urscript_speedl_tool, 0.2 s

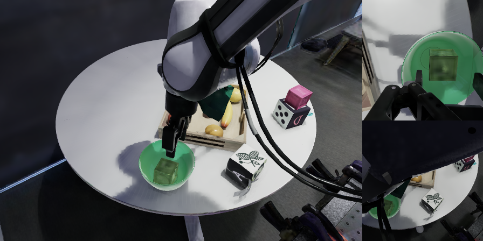R -9 479 383, -9 98 -18, -34 -20 -92, 72. Camera 613, 1 71 71, 100 -1 0

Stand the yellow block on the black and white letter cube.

speedl(in_tool([-0.001, 0.002, 0.056, -0.05, 0.05, -0.01]), a=5)
rq_move(46)
